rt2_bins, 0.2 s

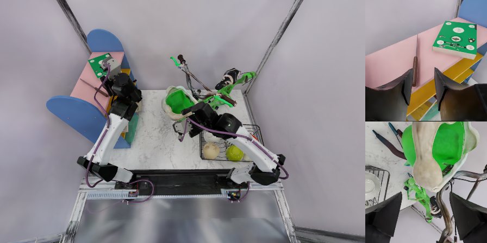R 266 -69 361, 61 43 -66, 59 30 75, 82. L 361 338 493, 56 83 3, 83 -56 -4, 36. Camera -137 -7 960, 52 0 -85, -1 -100 0

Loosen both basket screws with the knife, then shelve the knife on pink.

1 128 128 128 128 128 128 0 128 128 128 128 128 128 144
